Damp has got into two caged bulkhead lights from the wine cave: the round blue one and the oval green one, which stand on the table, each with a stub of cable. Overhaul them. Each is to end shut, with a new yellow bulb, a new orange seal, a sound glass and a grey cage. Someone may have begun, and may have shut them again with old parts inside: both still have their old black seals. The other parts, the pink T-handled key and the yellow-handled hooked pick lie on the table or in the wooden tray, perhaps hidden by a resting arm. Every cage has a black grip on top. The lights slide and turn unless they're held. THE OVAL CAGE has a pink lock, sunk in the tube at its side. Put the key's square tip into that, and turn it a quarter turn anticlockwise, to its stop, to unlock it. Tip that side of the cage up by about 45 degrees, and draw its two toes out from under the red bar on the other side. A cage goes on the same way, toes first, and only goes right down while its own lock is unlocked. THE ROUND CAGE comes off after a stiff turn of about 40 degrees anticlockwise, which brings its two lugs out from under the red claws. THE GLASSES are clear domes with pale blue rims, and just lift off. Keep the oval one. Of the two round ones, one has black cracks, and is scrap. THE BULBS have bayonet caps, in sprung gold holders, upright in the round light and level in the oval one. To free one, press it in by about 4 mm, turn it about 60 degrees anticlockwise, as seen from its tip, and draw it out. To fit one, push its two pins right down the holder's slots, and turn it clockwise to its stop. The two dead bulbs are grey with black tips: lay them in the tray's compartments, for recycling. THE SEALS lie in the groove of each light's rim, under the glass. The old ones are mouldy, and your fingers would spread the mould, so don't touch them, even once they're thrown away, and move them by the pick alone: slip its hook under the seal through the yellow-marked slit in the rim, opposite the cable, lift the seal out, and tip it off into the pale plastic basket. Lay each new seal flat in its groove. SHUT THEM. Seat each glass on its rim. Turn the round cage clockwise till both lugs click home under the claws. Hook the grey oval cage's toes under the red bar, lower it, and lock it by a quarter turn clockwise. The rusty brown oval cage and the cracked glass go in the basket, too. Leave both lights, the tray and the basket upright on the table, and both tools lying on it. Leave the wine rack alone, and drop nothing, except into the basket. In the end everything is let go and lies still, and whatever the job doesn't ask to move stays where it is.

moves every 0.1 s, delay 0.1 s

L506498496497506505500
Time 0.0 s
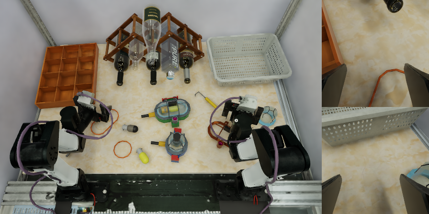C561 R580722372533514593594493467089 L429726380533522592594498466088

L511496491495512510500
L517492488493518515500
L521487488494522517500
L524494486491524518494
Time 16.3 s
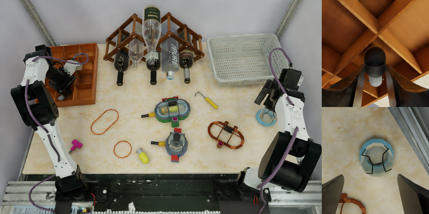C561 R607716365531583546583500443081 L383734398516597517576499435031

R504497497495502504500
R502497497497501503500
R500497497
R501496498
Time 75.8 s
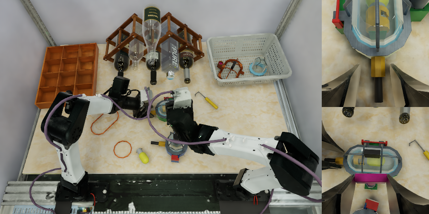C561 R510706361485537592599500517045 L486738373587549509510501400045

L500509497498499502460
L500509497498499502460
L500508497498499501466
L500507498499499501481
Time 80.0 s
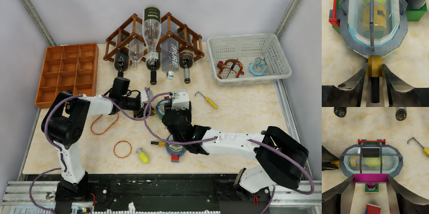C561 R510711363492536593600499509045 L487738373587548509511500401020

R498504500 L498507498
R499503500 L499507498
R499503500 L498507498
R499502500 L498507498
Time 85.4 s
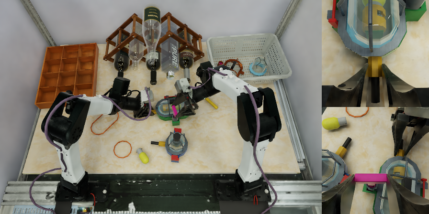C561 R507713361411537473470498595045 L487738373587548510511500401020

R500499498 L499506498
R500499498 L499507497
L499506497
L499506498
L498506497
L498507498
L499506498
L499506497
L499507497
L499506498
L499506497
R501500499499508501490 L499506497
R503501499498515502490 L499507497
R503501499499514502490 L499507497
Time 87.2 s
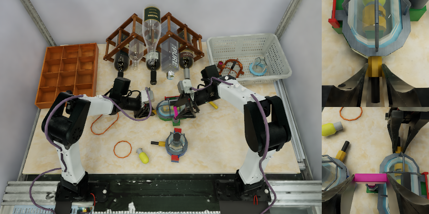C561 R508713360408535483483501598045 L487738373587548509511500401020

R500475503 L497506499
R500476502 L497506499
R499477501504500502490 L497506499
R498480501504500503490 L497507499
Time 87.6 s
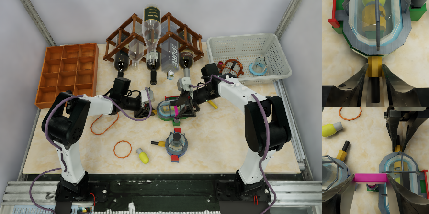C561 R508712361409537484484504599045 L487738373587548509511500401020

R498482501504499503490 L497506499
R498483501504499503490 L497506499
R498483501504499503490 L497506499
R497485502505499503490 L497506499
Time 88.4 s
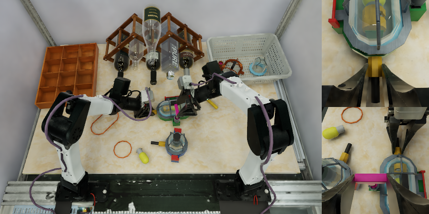C561 R508708360409537484484503599045 L487738373587548509511500401020

R498498503503499502490 L497507499
R498498503502499502490 L497507499
R498498503502499502490 L497506499
R498499502 L497506499
R499501501 L497506499
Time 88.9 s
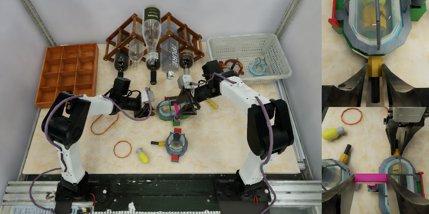C561 R508707360408536484484502599045 L487738373587548509511500401020

R500502501 L497507499
R500503500 L497506499
R500503500 L497506499
R500503500 L497507499
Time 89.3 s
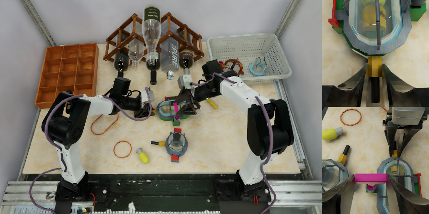C561 R508707361408536484483500599045 L487738373587548509511500401020

R500503500 L497507499
R500503500 L497506499
R500503500 L497506499
R500503500 L497506499
R500502500 L497507499
R507492499499504495490 L497506499
R514482499499508490490 L497507499
R525478497500509482490 L497507499
R535476495500509475490 L497506499
R543480493500509470490 L496503501499503501490
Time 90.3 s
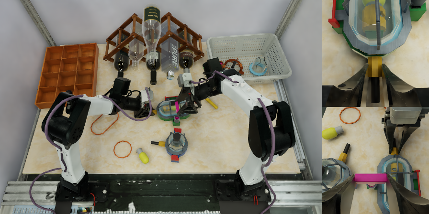C561 R510703361410541487486501599045 L487738373587548509511500401020

R548490490498508467490 L495499503500506500490
R551500485496507465490 L492499503500510500490
R553503484496507464490 L490499502500513500490
R554504484497506464490 L488499497500515500490
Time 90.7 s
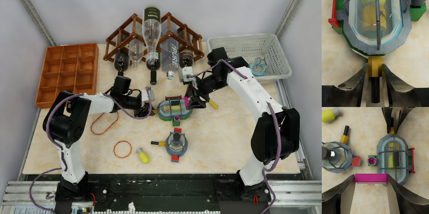C561 R519698361422562493493503600045 L487738373587548505506500400020

R555504485498506464490 L485499494500515500490
R556503486499506464490 L483500489500515500490
R556502487500505464490 L482500484500515500490
R556502487500505463490 L485502484500512500490
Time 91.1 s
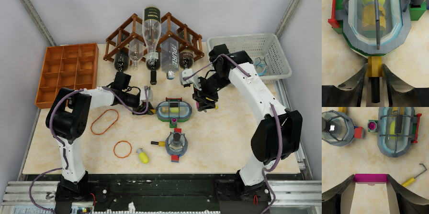C561 R530699360441581494498506600045 L486738373587549495493501400020

R556501486500506463490 L488504485499509500490
R557504487500506463490 L491504487498506499490
R556506486499506463490 L493503490498504499490
R556511487500507463490 L493503491497503500490
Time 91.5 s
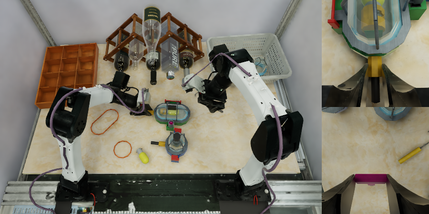C561 R542701358466594496502505600045 L484738372587548490487503401020

R556516486500507463490 L493504491497503500490
R554526485499507465490 L493504491496503500490
R551530488500506467490 L493503491496502500490
R544527493503505471490 L493503491496502501490
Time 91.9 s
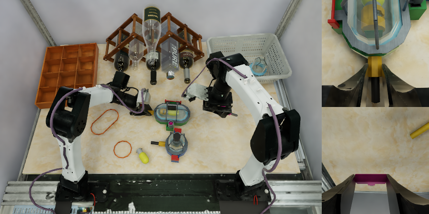C561 R554708355493599493508508599045 L484738372587548489486504401020

R540528497505504474490 L493504491496502501490
R537531498505504475490 L493504491496502501490
R536535498505504475490 L493503491496502501490
R529525500504503479490 L492503492496502501490
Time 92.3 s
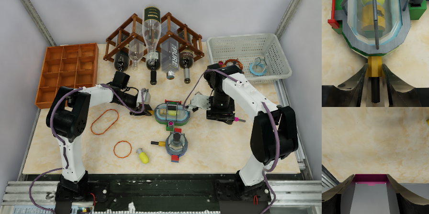C561 R562718353510599492511507599045 L484738372587548489485504401020

R528527501504503480490 L492504492496501500490
R528529501503503480490 L492504492496501500490
R529531498502503480490 L493503492496501500490
R526530497502503482490 L493503492496501501490
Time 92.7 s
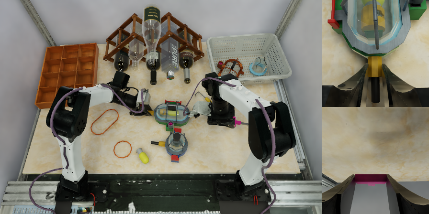C561 R566728353521597493513504599045 L484738372587548489485504401020

R521523499503502485490 L493504492496501501490
R518518499504502488490 L493504492496501501490
R516512499503501489490 L494504492496500501490
R516510497502501489490 L494503493496500501490
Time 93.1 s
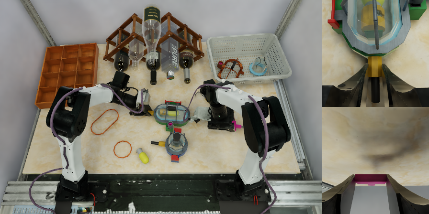C561 R568736353527596494515502599045 L484738372587548488484504401020

R516508496501501490490 L494503493496500501490
R516508495500501490490 L494504493496500501490
R516505493500501490490 L494504493496500501490
R515505493500501490490 L494503493496500501490
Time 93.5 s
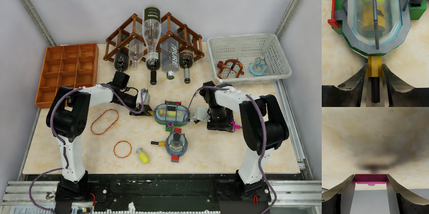C561 R568740354527596495515501599045 L484738372587548488484504401020

R516506492499501490490 L494503493496500501490
R516506492499501490490 L494504493496500501490
R516504492499501490490 L494503493496500501490
R516501491499501490490 L494504493496500501490
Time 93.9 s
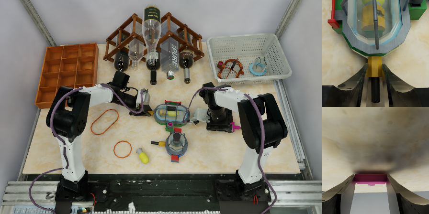C561 R568742354527596496514500599045 L484738371587548488484504401020

R515501491499501491490 L494503493496500501490
R515501491499501491490 L494503493496500501490
R514501491499501491490 L494503493496500501490
R514501491499501491490 L494503493496500501490
R512501492499501492490 L495503494496500501490
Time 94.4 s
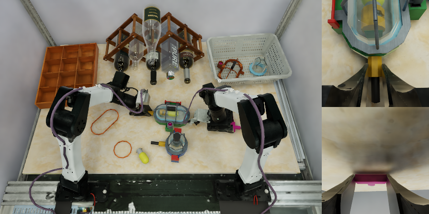C561 R570742354530595496514500599045 L484738371587548488484505401020

R509500494499501494490 L495503494496500501490
R506499497499501496490 L495503494496500501490
R503499498 L495503494496500501490
R502499498 L495503494496500501490
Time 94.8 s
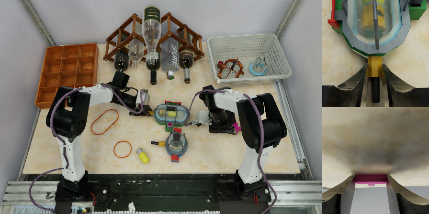C561 R572742352535594495515499599045 L484738371587548488484505401020

L495503494496500501490
L495503494496500501490
L495503494496500501490
R500499499499500500524 L495504494496500501490
R500499499499500500524 L495503494496500501490
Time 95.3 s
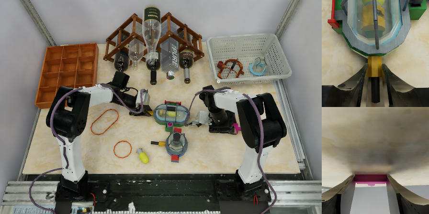C561 R572742352535593495516499599046 L484738371587548488484505401020

R500499499499500500523 L495503494496500501490
L495504494496500501490
L495503494496499501490
L495503494496499501490
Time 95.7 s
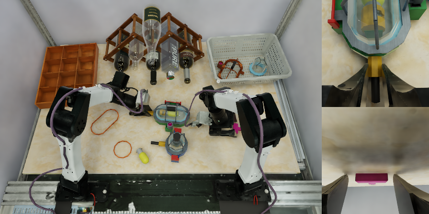C561 R573742352536593494516500599068 L484738371587548488484505401020

L495504494496500501490
R499492501 L495504494496499501490
R499484501 L495504494496500501490
R497467502501500502500 L495503494496499501490
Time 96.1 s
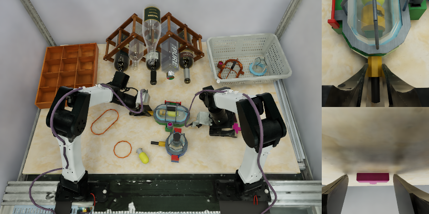C561 R573742351537593493516501599068 L484738371587548488484505401020

R495450505503500503500 L495503494496499501490
R485450509505500512500 L495504494496499501490
R477457509506500519500 L495503494496499501490
R471472506505499525494 L495503494496500501490
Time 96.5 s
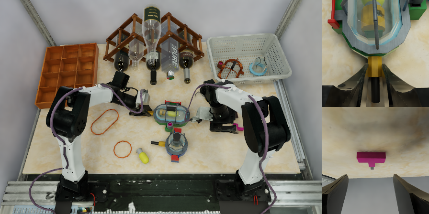C561 R571732353532594494516500599068 L484738371587548488484505401020

R466482506504497528494 L495504494496500501490
R465486508504497530492 L495504494496499501490
R463485512506497531500 L495503494496499501490
R461483515508497532494 L495503494496500501490
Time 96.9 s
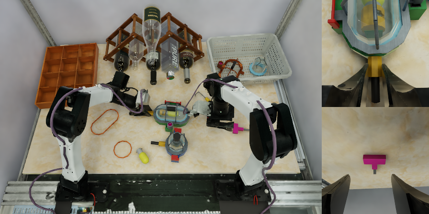C561 R563728353511599495517503598061 L484738371587548488484505401020

R459482517509496533500 L495503494496500501490
R457480520511496534494 L495503494496499501490
R456479523512496535500 L495503494496499501490
R455478524513497535493 L495503494496500501490
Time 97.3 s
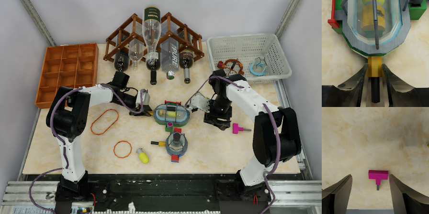C561 R555726353485599495517508598055 L484738371587548488484505401020

R454477525513497535500 L495503494496500501490
R454476524514497535494 L495503494496499501490
R455476523514496536500 L495503494496499501490
R455476521514496536494 L495503494496499501490
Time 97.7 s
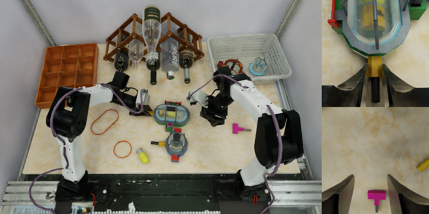C561 R545724356459591500517508598048 L484738371587548488484505401020

R456477519513496536500 L495503494496499501490
R456476519513497536494 L495504494496499501490
R456474519513497536500 L495504494496499501490
R456472520513498536494 L495504494496500501490
